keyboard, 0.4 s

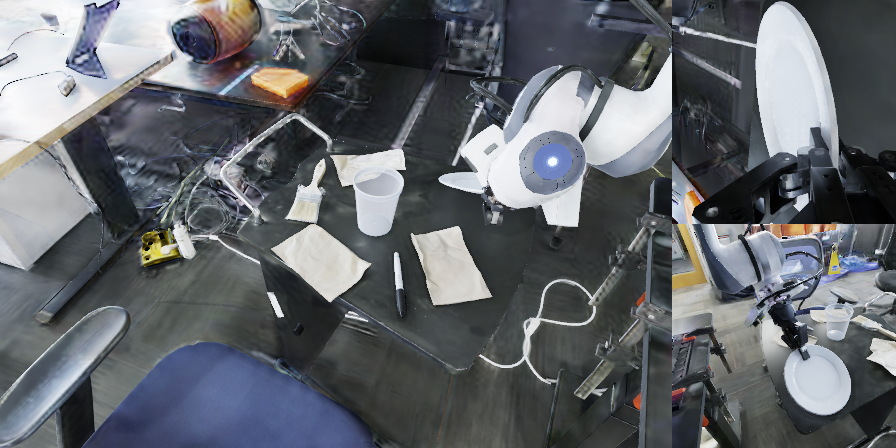R 291 531 631, 14 71 69, -12 71 -70, 7. Camera 599, 0 70 72, 100 0 0

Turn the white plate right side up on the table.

> a1 f18 s4 x6
